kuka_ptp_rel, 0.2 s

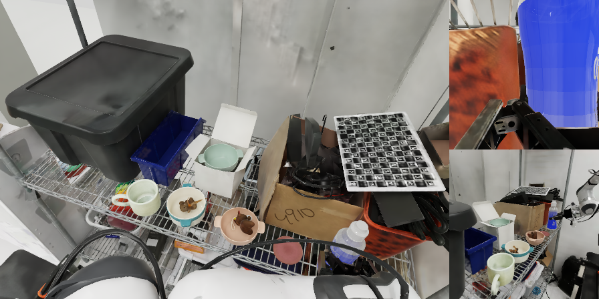R joints -44 71 -10 -64 99 120 -128, 663 -513 98, 90 22 -38, -23 97 2, 63. Camera 228 -346 800, 66 27 -70, 40 -92 2

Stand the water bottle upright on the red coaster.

PTP_REL {A1 4.43, A2 -7.37, A3 -2.84, A4 -9.61, A5 -5.98, A6 1.29, A7 1.86}
GRIP(23.1)
